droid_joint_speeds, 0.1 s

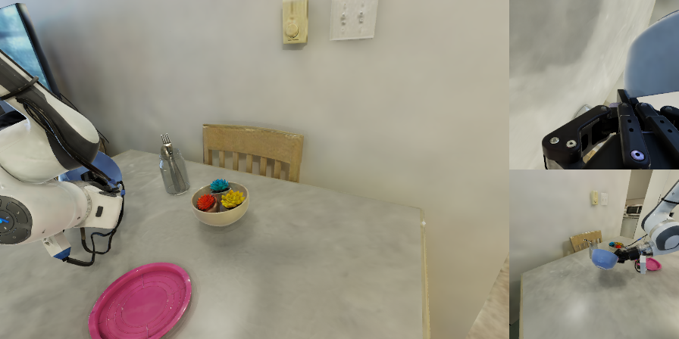R joints 24 28 -16 -134 143 126 -93, 593 166 94, 71 57 -41, 9 50 86, 3. Camera 288 -466 428, 76 46 -45, 49 -87 -7

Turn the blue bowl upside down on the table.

[-0.14, -0.04, 0.07, -0.10, -0.09, -0.11, 0.65, 1.00]
